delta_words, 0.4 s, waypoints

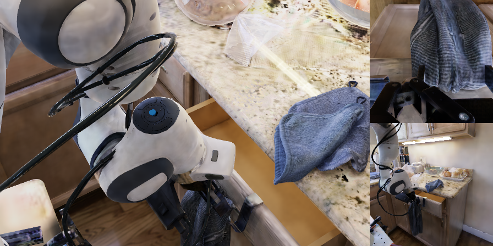R 54 872 601, 29 93 22, -54 -3 84, 77. Camera 755, 0 74 68, 100 0 0

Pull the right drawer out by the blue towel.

R down 2 away 4 tipleft 1 open 11
